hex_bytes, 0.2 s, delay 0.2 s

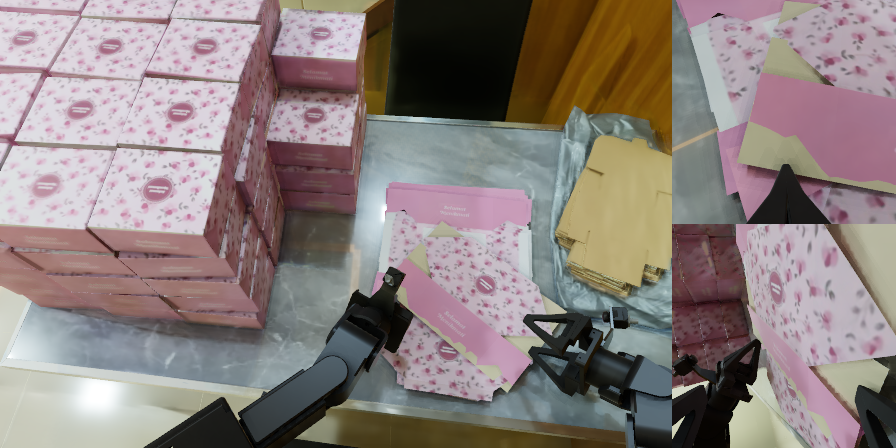R 271 770 194, -72 40 56, 30 92 -27, 99. L 52 804 272, 41 66 64, 84 0 -54, 0. Camera 834, -5 88 47, 100 6 0

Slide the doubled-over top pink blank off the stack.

7FB8047FB7FE7F77FF0287C87F582F8077F8801FFF
